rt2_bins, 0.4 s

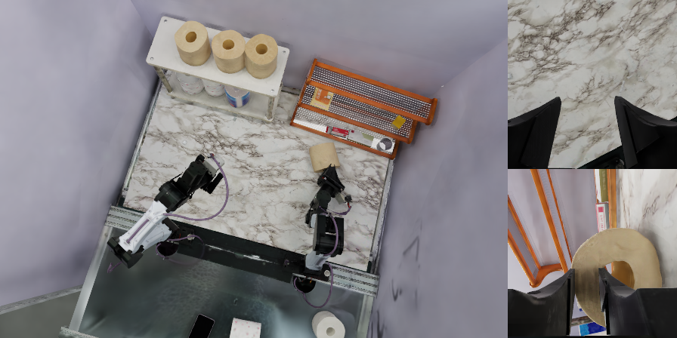R 438 -302 85, 92 -35 -17, -12 15 -98, 28. L 263 166 228, 61 -34 -72, -48 -88 0, 67. Camera 98 -43 1522, 17 4 -98, 25 -97 0

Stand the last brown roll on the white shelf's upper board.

0 129 128 167 128 127 127 255 128 128 128 128 128 128 65
